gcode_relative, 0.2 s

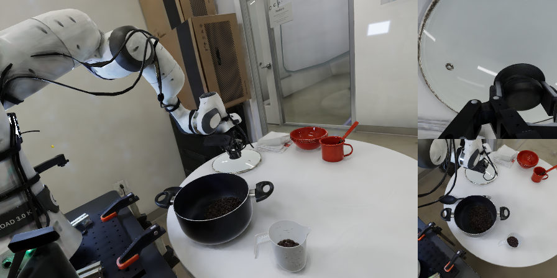R 729 217 46, 28 10 -95, -32 95 1, 46. Camera 133 -522 474, 51 80 -32, 77 -59 -24

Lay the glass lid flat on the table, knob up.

G91 G1 X0.0 Y0.0 Z0.0 A0.0 B0.0 C0.0 S12.7
